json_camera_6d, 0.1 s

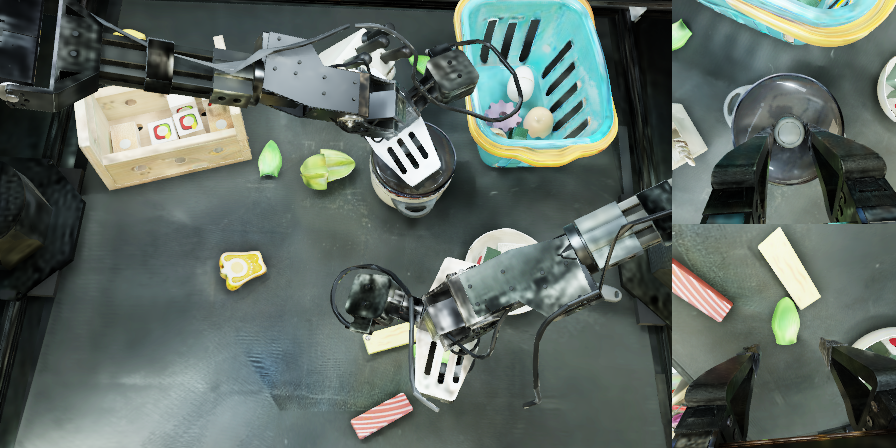R 128 149 768, 0 36 93, 29 -89 35, 54. L 102 -96 831, 42 12 90, 48 81 -33, 27. Camera 826, 2 -37 -93
{"right": {"position": [0.128, 0.149, 0.768], "rotation": [-0.958, -0.267, 0.103, 0.286, -0.893, 0.348], "gripper": 0.054}, "left": {"position": [0.102, -0.096, 0.831], "rotation": [0.770, -0.573, -0.281, 0.483, 0.811, -0.329], "gripper": 0.027}}

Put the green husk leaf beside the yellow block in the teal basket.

{"right": {"position": [0.128, 0.149, 0.768], "rotation": [-0.958, -0.267, 0.104, 0.286, -0.893, 0.348], "gripper": 0.055}, "left": {"position": [0.103, -0.097, 0.829], "rotation": [0.768, -0.573, -0.284, 0.484, 0.811, -0.329], "gripper": 0.000}}
